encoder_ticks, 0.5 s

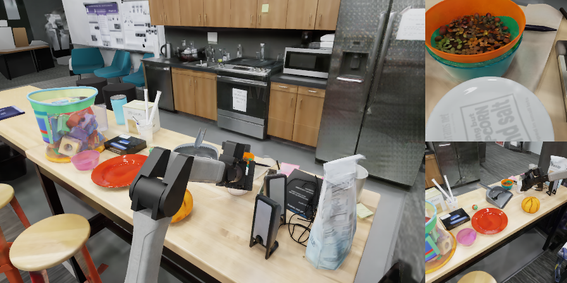R joints -3 114 83 -2 -12 -8, 546 -1 37, 82 16 -54, 19 -98 0, 74. Camera -201 -324 612, 79 44 -44, 47 -88 -3
2012,3349,2991,2022,1912,1957,74

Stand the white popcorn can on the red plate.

2026,3379,3057,2000,1931,1972,74
